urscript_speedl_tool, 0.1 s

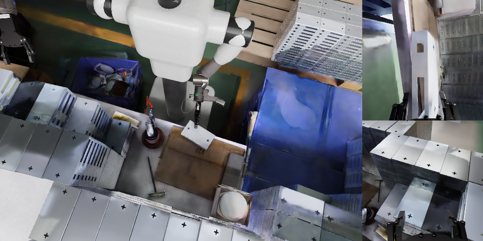R -534 612 425, 10 57 -81, -99 -1 -13, 70. L 85 1153 367, -10 27 -96, -16 -95 -26, 51. Camera 1288, 0 94 33, 100 0 0

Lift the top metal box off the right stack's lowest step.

speedl(in_tool([0.000, 0.000, 0.000, 0.00, 0.00, 0.00]), a=5) # right
rq_move(0) # right
speedl(in_tool([-0.008, 0.020, 0.000, 0.03, -0.05, 0.01]), a=5) # left
rq_move(104) # left
